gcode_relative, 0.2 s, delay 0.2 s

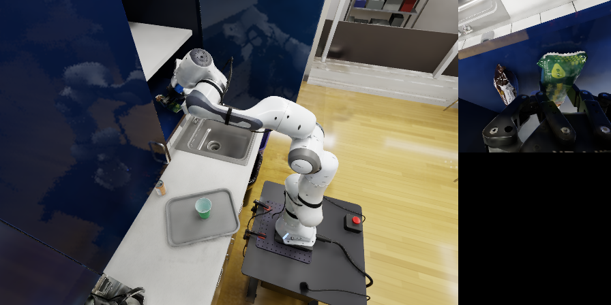R 656 -99 668, 60 -19 -78, 32 95 1, 37. Camera 163 588 1287, 20 -61 -76, -95 -30 0

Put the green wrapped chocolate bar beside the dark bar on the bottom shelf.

G91 G1 X-0.3 Y0.0 Z0.0 A0.0 B0.0 C0.0 S35.9
